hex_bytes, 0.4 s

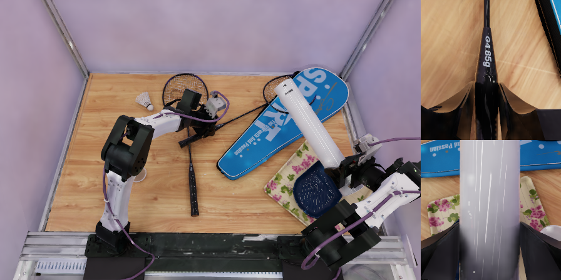R 387 781 366, -46 42 78, 86 1 51, 64. L 8 949 598, 66 69 31, 50 -9 -86, 26. Camera 982, 0 86 50, 100 -1 0

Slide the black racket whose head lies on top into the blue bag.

80080080080080080081193887F9857BB7FB835FFF
